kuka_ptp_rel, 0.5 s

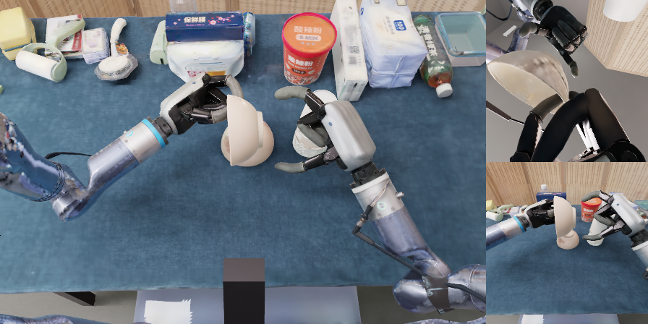R joints 19 -111 19 -67 -115 81 22, 344 -58 189, -1 100 -1, 82 1 58, 98, tips -34 62 141, -32 155 135, -35 79 81, -47 80 67, -56 85 47. L joints -62 -107 23 -50 69 84 -94, 392 9 196, -27 -79 55, 95 -32 1, 3, tips 18 100 108, 41 113 130, 33 87 75, 49 84 63, 61 85 46. Camera -1 0 701, 49 1 -87, 0 -100 -1

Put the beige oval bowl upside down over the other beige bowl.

R: PTP_REL {A1 4.24, A2 -5.08, A3 1.53, A4 0.76, A5 0.76, A6 -3.61, A7 -3.57}
R: GRIP(103.0)
L: GRIP(0.0)
